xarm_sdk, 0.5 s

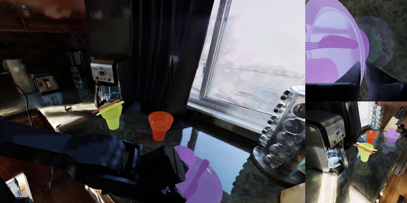R 309 -307 92, 52 -25 -82, -82 13 -56, 4. Camera 139 -385 478, 68 57 -47, 65 -76 2
arm.set_servo_cartesian([309.5, -307.4, 91.7, -145.5, -8.0, -104.5])
arm.set_gripper_position(36)

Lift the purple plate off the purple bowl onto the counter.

arm.set_servo_cartesian([309.2, -307.0, 105.1, -145.4, -8.0, -104.5])
arm.set_gripper_position(0)
